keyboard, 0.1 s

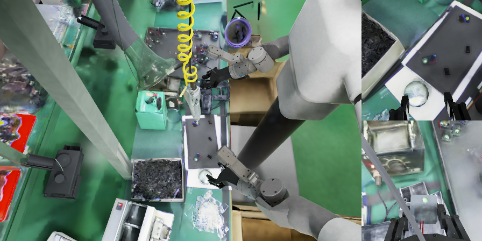R 102 815 603, -71 69 15, 20 0 98, 41. L 123 808 218, -48 74 47, 70 0 71, 53. Camera 893, 0 89 46, 100 0 0

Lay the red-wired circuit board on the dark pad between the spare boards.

R> a3 s14 q3 j1 x41
